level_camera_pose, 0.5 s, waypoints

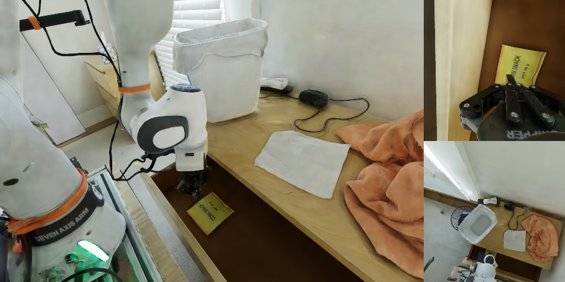R -129 517 403, -13 99 -9, 67 16 72, 0. Camera 423, -9 61 79, 99 15 0
R468629351487599491567516572000

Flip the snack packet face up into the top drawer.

R472655354497600497568504573001
